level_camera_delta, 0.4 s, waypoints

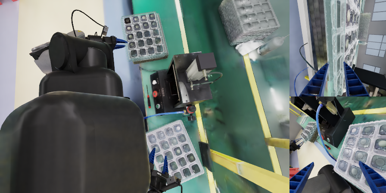R 75 755 -155, 19 48 86, 60 64 -49, 102. L -130 833 509, 88 42 22, 41 -91 10, 33. Camera 923, 0 98 19, 100 0 0

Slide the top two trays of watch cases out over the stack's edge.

R489499522509491509500 L479499490500499500467
